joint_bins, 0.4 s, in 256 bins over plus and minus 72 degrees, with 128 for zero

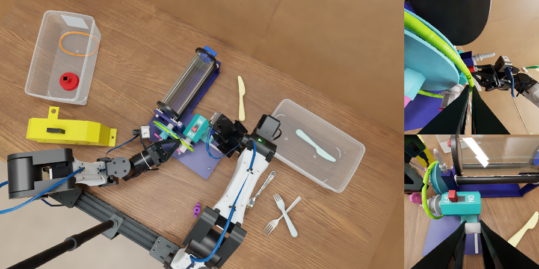R joints -1 119 94 -59 -47 -85, 420 -143 119, 8 73 -68, 99 -10 0, 22. L joints -51 112 30 82 -21 -74, 327 -57 130, 86 -50 -7, -8 -26 96, 6. Camera 271 -180 959, 14 8 -99, 49 -87 0

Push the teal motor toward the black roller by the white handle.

128 128 128 128 128 128 0 128 128 128 128 128 128 0
